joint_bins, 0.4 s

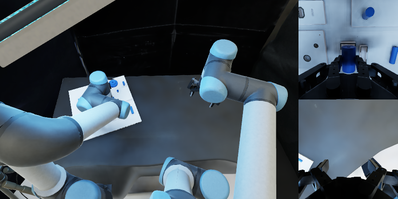R joints -205 -116 116 -90 -89 17, 335 -254 314, 1 1 -100, -66 -75 -1, 85. L joints -203 -81 126 -132 -92 -39, 449 197 64, -6 -1 -100, 27 -96 -1, 30. Camera -81 5 982, 54 -4 -84, -7 -100 0

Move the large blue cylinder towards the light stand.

128 128 128 128 128 128 255 128 128 128 128 128 128 0
